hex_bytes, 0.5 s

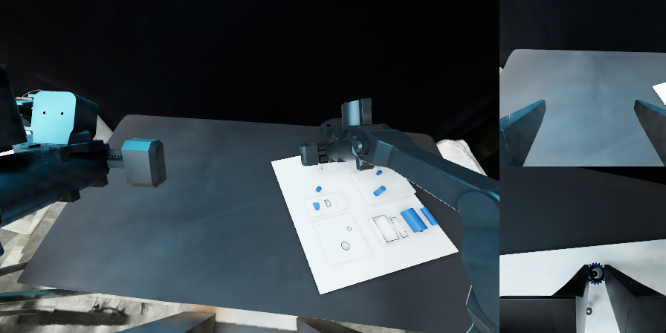R 227 483 363, -8 83 55, 99 0 14, 12. L -207 258 203, 6 64 77, 100 0 -7, 85. Camera 541, 0 84 55, 100 0 0

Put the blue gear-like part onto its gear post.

7CB7FC851800800800EEC800800800800800800001
